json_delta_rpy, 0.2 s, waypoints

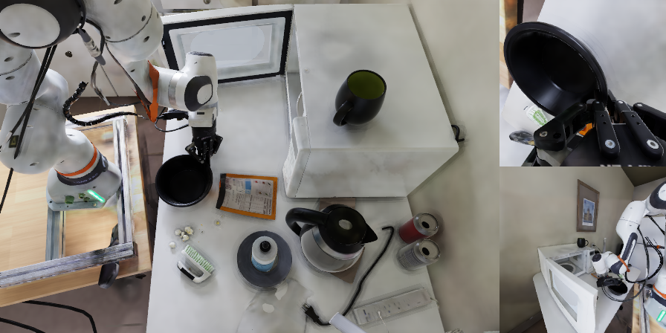R 331 -19 53, -16 -47 -87, 82 43 -38, 12. Camera 357 -515 960, 11 45 -89, 97 -24 0

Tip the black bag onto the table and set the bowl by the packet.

{"arm": {"position": {"x": -4.1, "y": -3.0, "z": -6.0}, "rotation": {"roll": -0.7, "pitch": 0.5, "yaw": 0.0}, "grip": 0.00}}
